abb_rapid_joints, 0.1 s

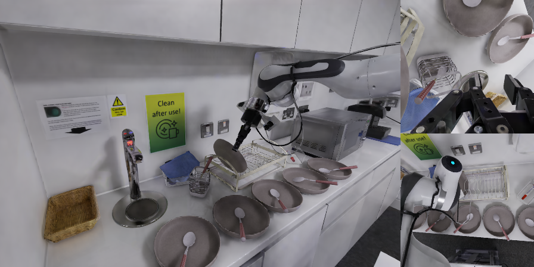R joints -50 20 50 -92 24 102 -46, 627 73 243, -1 61 -79, -62 62 49, 37. Camera 142 627 555, 75 -58 -33, -61 -79 0
MoveAbsJ [-49.5,19.8,49.6,-91.6,24.4,102.0,-45.8], vmax, fine, tool0;
g_MoveTo 36.6;

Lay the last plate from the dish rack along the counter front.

MoveAbsJ [-45.4,33.6,44.6,-72.9,21.7,96.0,-30.9], vmax, fine, tool0;
g_MoveTo 36.1;
